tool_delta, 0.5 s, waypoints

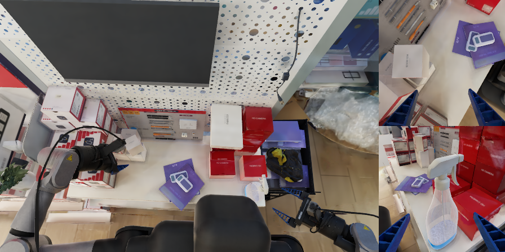R 381 997 103, -80 29 52, 54 0 84, 91. L -282 923 262, 46 84 28, 52 0 -86, 70. Camera 1200, 0 91 41, 100 0 0

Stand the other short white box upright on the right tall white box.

done
